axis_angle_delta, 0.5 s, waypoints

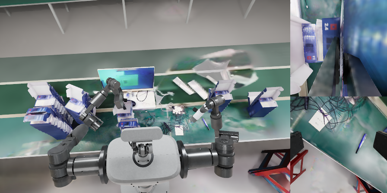R 391 -432 319, 21 0 -98, 63 -77 14, 94. L 539 138 255, -22 -24 -95, -98 1 22, 2. Camera -178 -5 1556, 53 -3 -85, -6 -100 -1

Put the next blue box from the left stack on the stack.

right position: 0.0 0.0 0.0; rotation: -0.30 -0.87 0.39 0.1; gripper: 9.4
left position: 3.7 -0.1 -1.0; rotation: -0.01 -1.00 0.00 8.5; gripper: 0.0
